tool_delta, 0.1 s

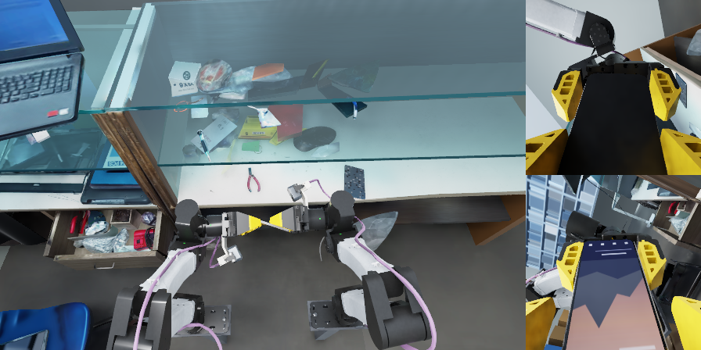R 10 759 339, -100 0 -4, -1 94 35, 92. L -37 759 332, 100 1 4, -2 93 36, 70. Camera 956, -2 84 54, 100 3 0

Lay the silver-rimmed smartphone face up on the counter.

R498502501500500498501 L500500500500500500495
